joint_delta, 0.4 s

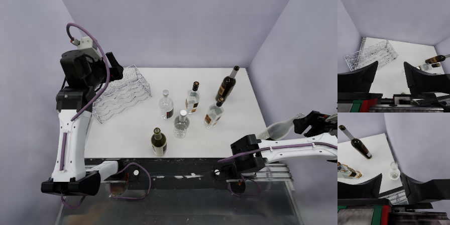R joints -89 63 80 -71 -62 -52, 141 -504 324, 88 -26 -39, -28 -96 1, 64. L joints 0 68 89 -37 6 -12, 354 280 405, 95 -10 -28, -4 -98 21, 84. Camera -112 44 853, 50 -1 -87, -1 -100 0

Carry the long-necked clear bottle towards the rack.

R502495448545482502499
